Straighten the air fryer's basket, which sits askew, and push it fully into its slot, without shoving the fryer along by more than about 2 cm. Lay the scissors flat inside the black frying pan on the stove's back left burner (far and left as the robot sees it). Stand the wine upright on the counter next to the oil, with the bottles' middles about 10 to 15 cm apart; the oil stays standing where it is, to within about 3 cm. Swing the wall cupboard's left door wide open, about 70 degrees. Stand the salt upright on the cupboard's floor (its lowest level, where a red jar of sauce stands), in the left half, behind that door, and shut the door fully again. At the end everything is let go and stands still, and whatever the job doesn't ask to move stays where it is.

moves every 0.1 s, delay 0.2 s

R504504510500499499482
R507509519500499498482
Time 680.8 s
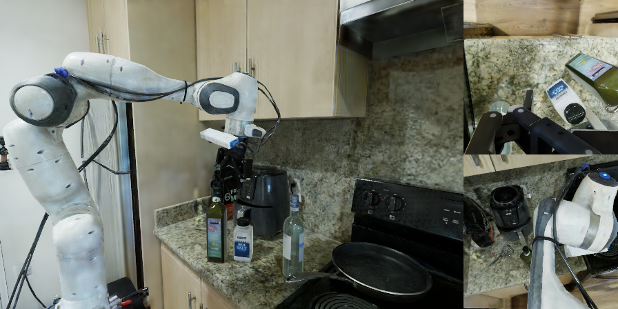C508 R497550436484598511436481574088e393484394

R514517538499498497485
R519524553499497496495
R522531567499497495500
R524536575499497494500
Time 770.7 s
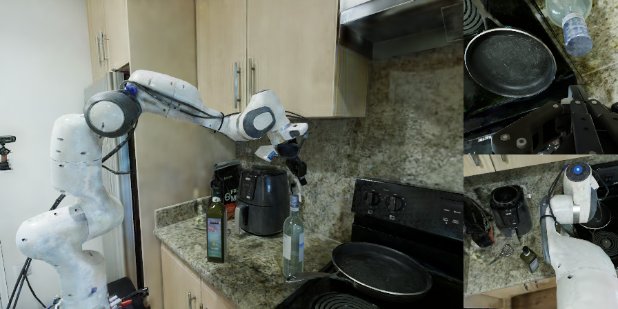C508 R569554446543590508482500598000e428493399

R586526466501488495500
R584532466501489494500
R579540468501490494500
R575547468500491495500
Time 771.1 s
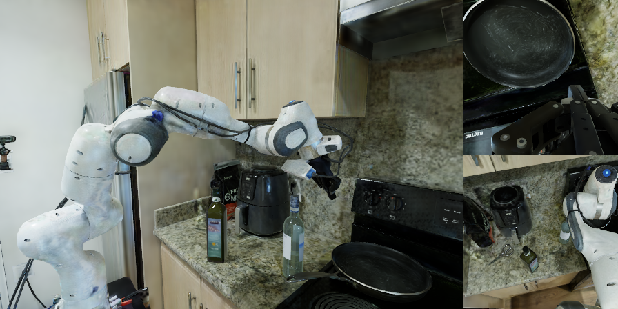C508 R590566436542589516469498595000e447507391

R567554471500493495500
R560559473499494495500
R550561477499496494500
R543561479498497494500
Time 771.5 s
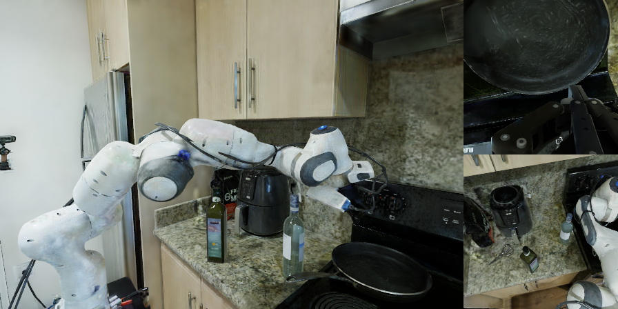C508 R605587430541589522459496591000e461524389

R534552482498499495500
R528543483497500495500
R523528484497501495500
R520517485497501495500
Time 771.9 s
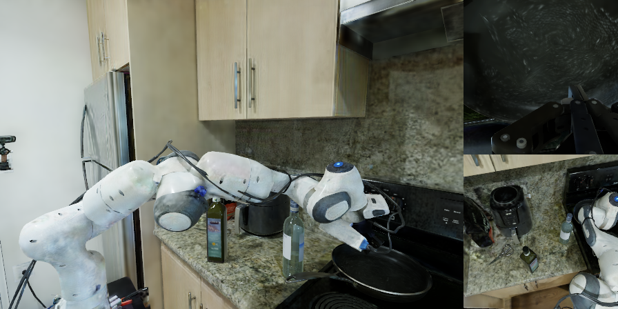C508 R612610428540588525455495589000e468539389

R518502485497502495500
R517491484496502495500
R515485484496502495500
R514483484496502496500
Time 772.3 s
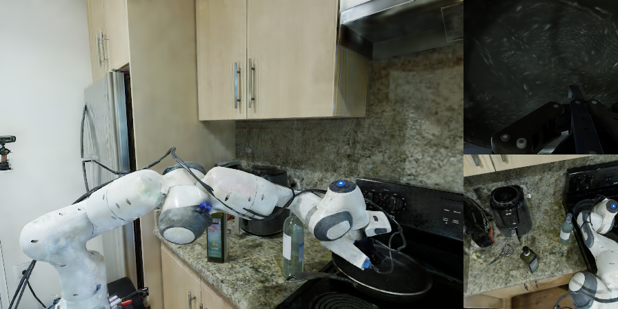C508 R613619428541587526455495589000e470545390

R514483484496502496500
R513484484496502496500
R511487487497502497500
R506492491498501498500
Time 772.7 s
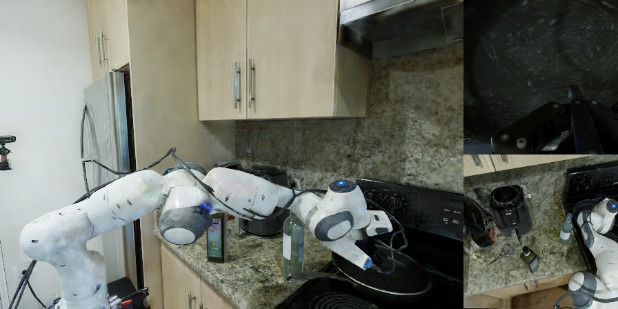C508 R615616426543587524455497589000e470546391

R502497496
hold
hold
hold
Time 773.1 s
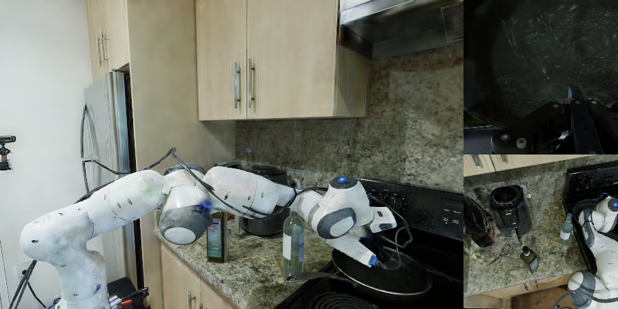C508 R617614424545586522456500590000e470546391

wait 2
R499489500
R499477500
R498455501
R496436503
R488424510501502502500
R481419517502503503500
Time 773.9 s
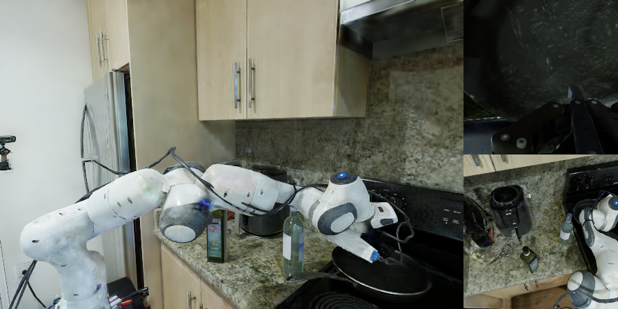C508 R619606423547586521456502590000e469542392

R470425528502505503540
R460434535502506503540
R446448545502507503540
R436457549501509503538
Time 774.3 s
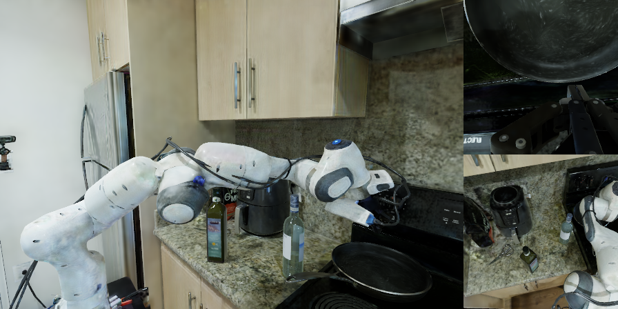C508 R616581430550584521460502591012e465531394

R428468552501511502529
R423476552500512501520
R419486550499513501511
R417492547499514501500
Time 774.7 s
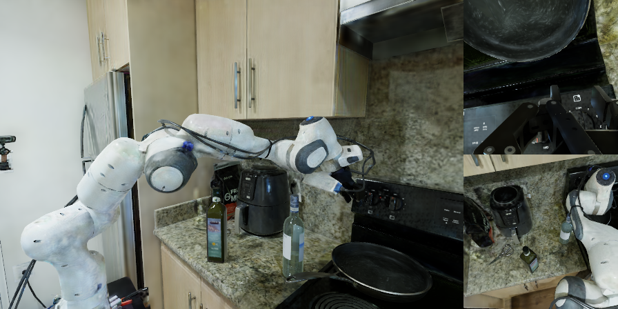C508 R602567449552583519466499594048e455515399

R415497544498515501500
R415500542498515501500
R414503540498515501500
R414504538498514501500
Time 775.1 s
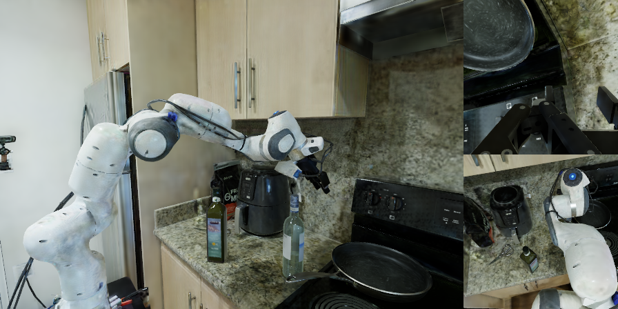C508 R582563469553584513478499598050e441501407

R412508534498514502500
R411510531498513503500
R409515526497513505500
R409518523497513506500
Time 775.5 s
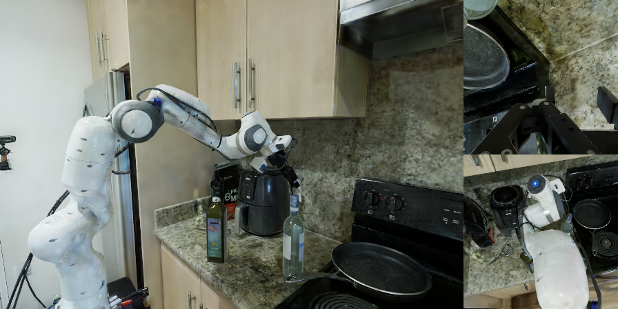C508 R560563486553584508490498599050e428493413

R409523521497513506500
R410528520497513506500
R412534520497512505500
R414538520497511505500
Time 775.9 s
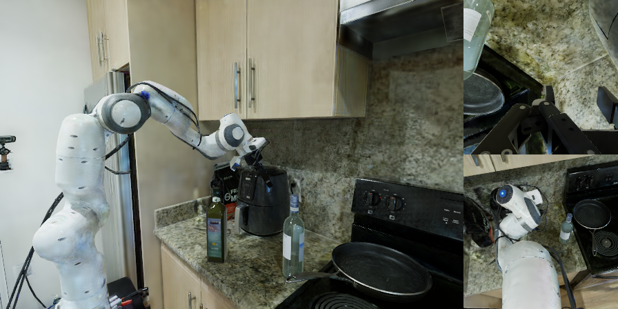C508 R535567498549587502501497600050e418489417

R418542520497511503500
R421545521497510502500
R425548523496510501500
R428550525496510500500
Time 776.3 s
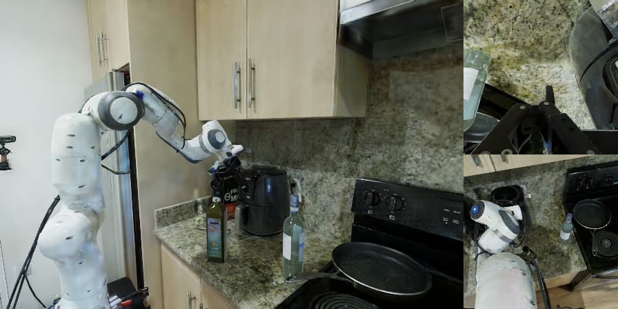C508 R512578510545589498510497599050e412488420

R431553529497510500500
R435556532498509500500
R438559534497509499500
R441561535497509499500
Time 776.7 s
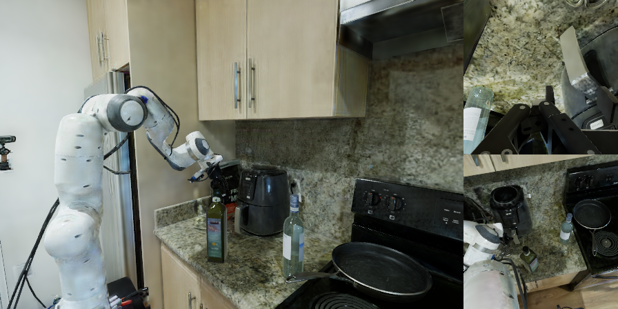C508 R491591520546589493519498598050e413490425

R446562536497509498500
R451561537498509498500
R462557532498508499500
R472554526497507499500
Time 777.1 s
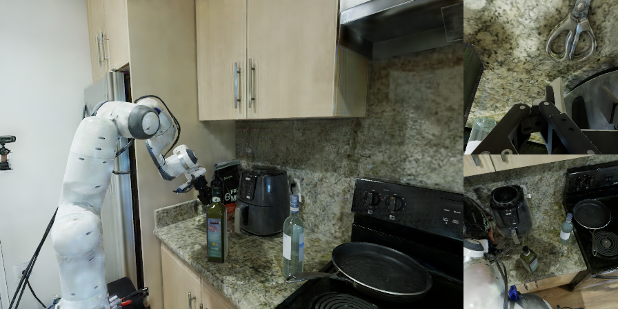C508 R473608532548587488526499596050e418496435

R486545517497505499500
R495538510498504499500
R499524504498503500500
R500513501
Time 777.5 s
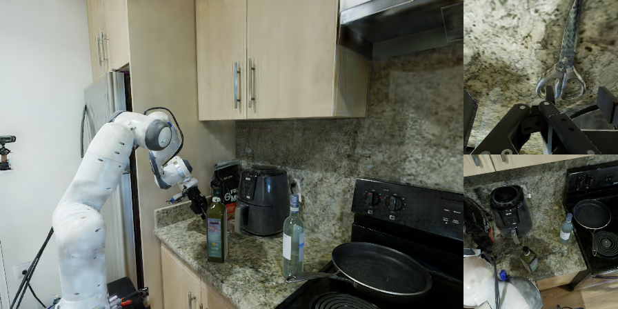C508 R466622539548586485531499595050e423503445

R499505499
R497501498
R496501497
R495502496
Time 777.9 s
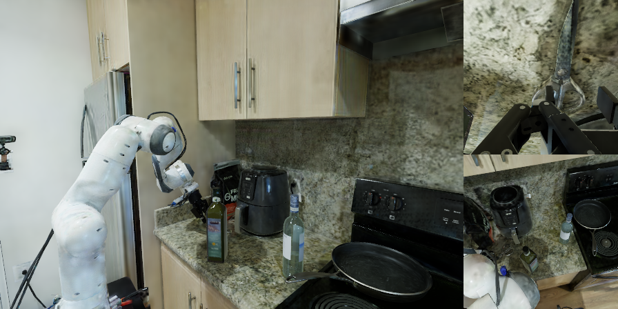C508 R467625540548587485532499595050e425506448

R496502497
R496502498
R498501499
hold
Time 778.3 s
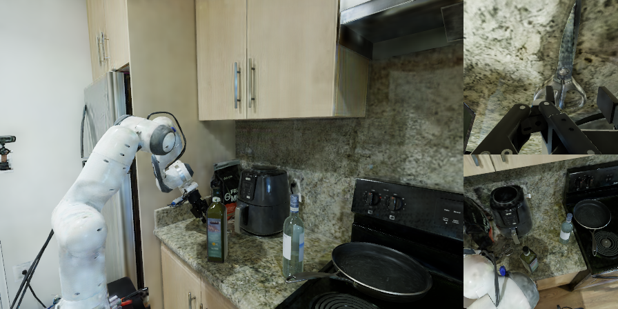C508 R466625539548586483532500595050e425507448

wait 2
R503509498
R508517496
R513525495
R518530495
R518529497
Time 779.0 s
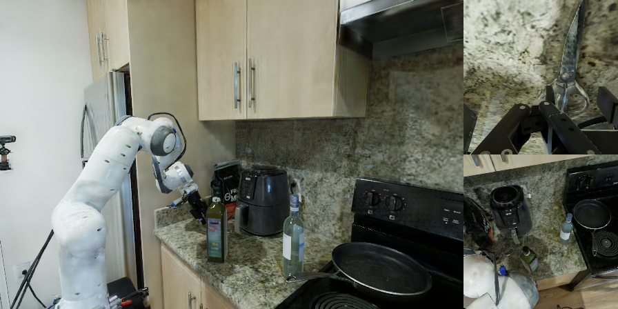C508 R467628537548586482533502594050e426508449

R516526500
R511517503503499501500
R507509505503499500500
R505504506503499500500
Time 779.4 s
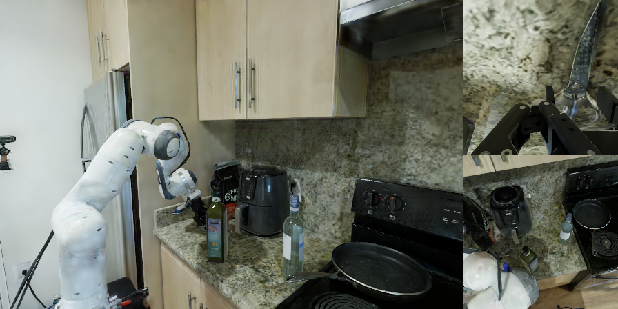C508 R471636535548585480534503594050e428511451

R503502505503499500500
R503501505503498500500
R503502504503498500500
R502502503
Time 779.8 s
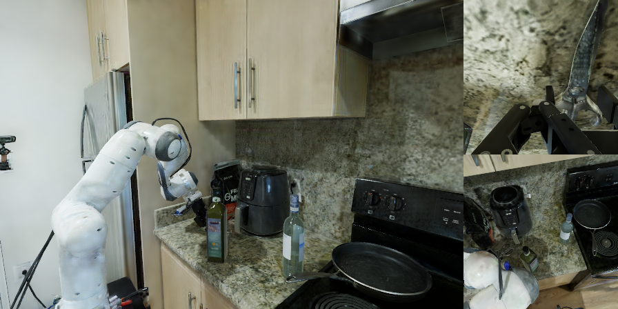C508 R472636536548586480535502594050e429512451

R501502500
hold
R499501498
R498500498
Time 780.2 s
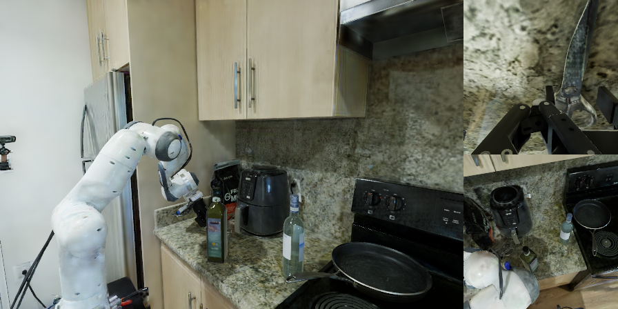C508 R473637537548586483534500594050e429512451

R499499498
R499498498
R500497499
R500497499
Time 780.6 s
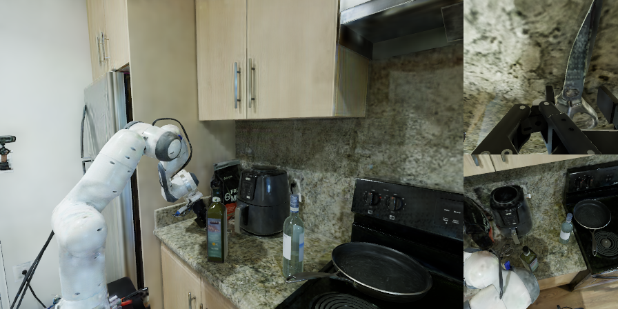C508 R472638537548586483533500594050e429512451

R500497499
R500496499
R500495499
R500496499500500500460
R500497499500500500460
R500499499499500501460
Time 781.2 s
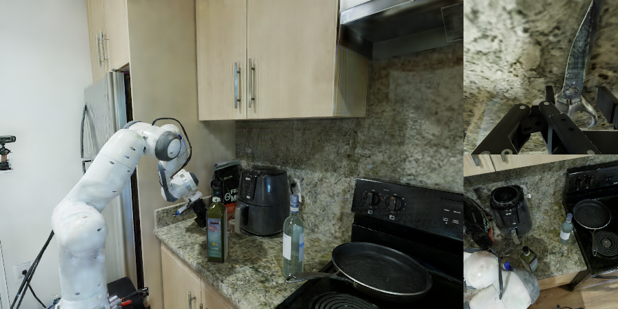C508 R472636537548586483533500594047e429511451

R500500499499500501463
R499501499499500501472
R499501499499500501480
R499501499499500501480
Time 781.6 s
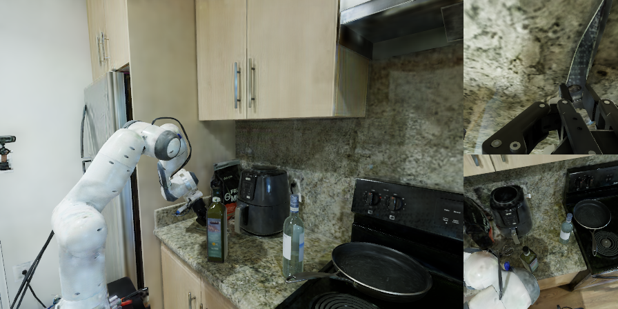C508 R472636537549586483533500594020e428511451

R499501499499500501480
hold
hold
hold
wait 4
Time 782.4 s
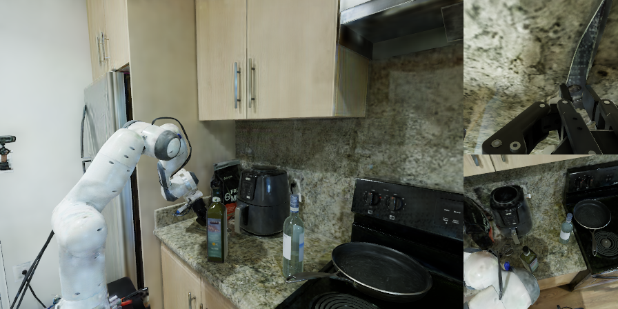C508 R472636537548586483533500594020e428511451

hold
R500501499500501500514
R500501500500501500513
R500501500500500500513
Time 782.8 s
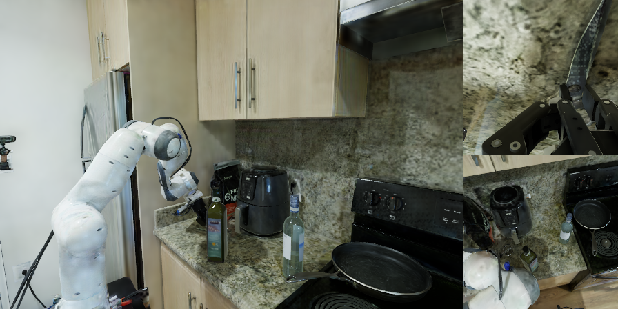C508 R472636537548586483533500594020e428511451

R501500500500500499506
hold
hold
hold
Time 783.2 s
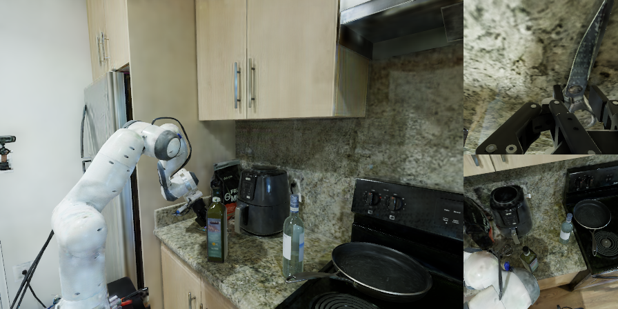C508 R472636536548586483533501594033e428511451

hold
hold
hold
hold
R500500501
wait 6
R500502501
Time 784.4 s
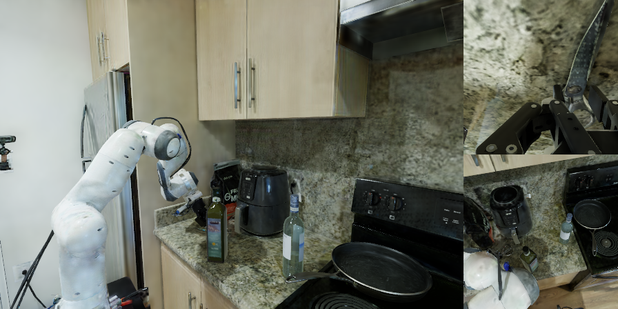C508 R472636536548586483533501594033e428511451

R499502501
R499503501
R500502501
hold
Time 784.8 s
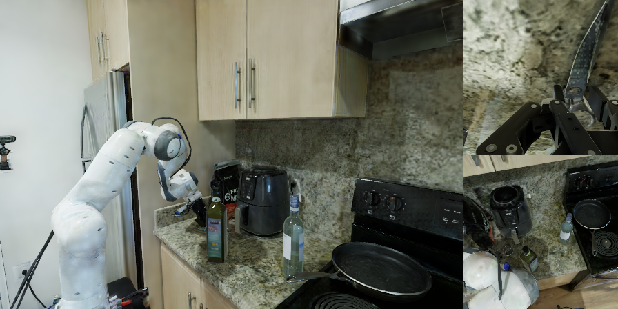C508 R472637536548586483533500594033e428511451

R501500501500500501467
R501500501500500501467
R501500501500500501470
R500500501500500501477
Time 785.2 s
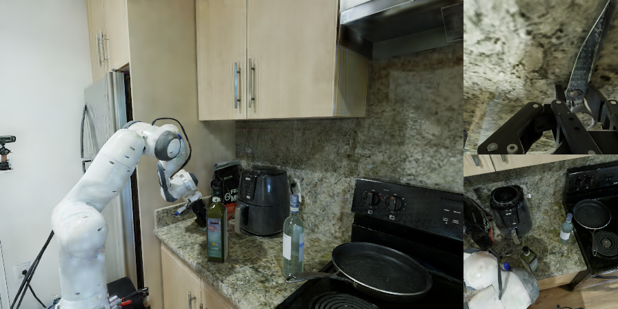C508 R472637536548586483533500594023e428512451

R500500501500500501477
R500500501500500501477
hold
hold
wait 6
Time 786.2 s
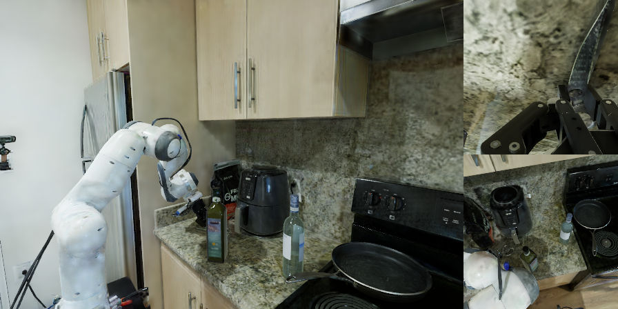C508 R472637537548586483534500594023e429512451

R500488500
R500476500
R501454499
R501433496
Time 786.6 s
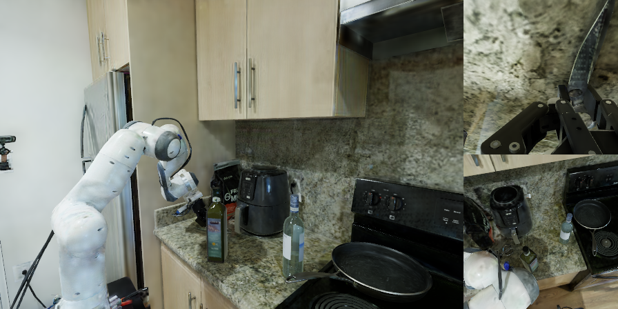C508 R472636537547587482534501594023e428510451

R502413492
R502402488
R504398482499499497490
R504399478499498498490
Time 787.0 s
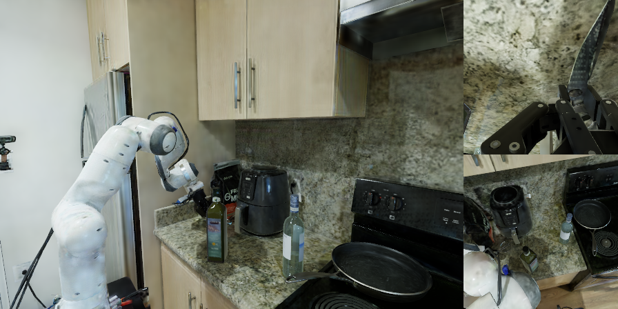C508 R472618539545588483534500594023e423504445

R507403472
R509406467499497499490
R513411459499497499490
R516414453499496500490
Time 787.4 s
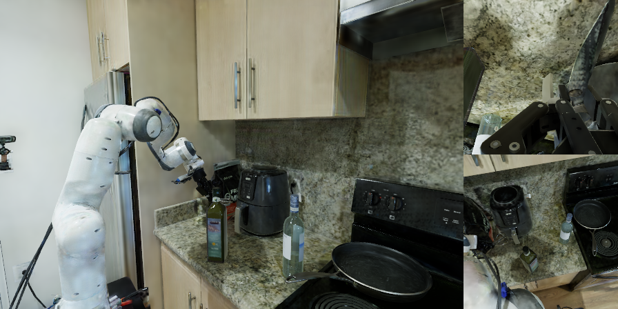C508 R474589535545588485531500595023e414494435

R521425443499496500490
R525434435499495500490
R533449426499494500490
R539460421499494500490
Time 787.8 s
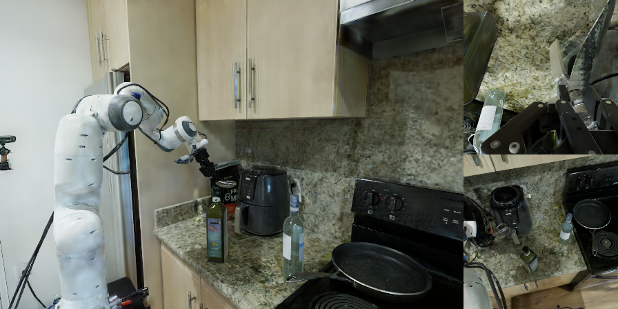C508 R480565524543590488527500596023e404488423

R546471420500493500490
R550479421501493500490
R555485425501492499490
R558487429501492499490
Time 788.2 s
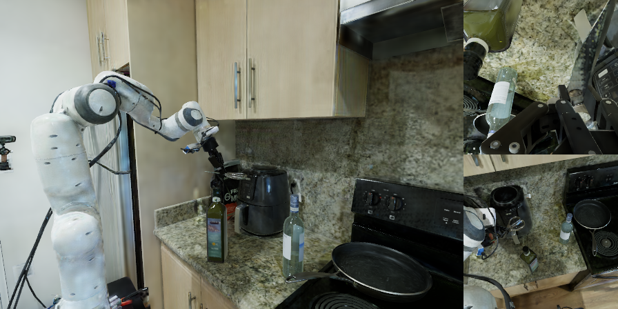C508 R494553503541591491520501598023e396485413

R561489435501493498490
R563489439501493498490
R566490444501493498490
R569490448500492498490
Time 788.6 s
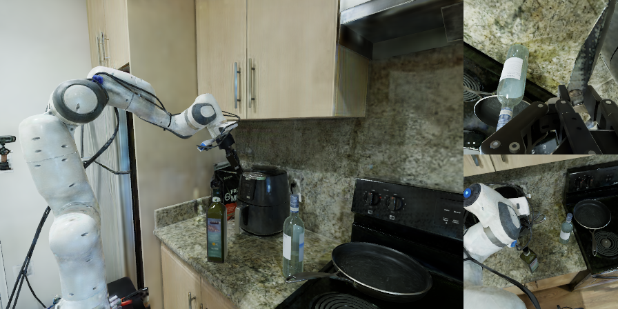C508 R514549482541591494513501599023e395484408

R574492453500492498490
R579493458500492498490
R584497461500491497490
R587500462500491497490
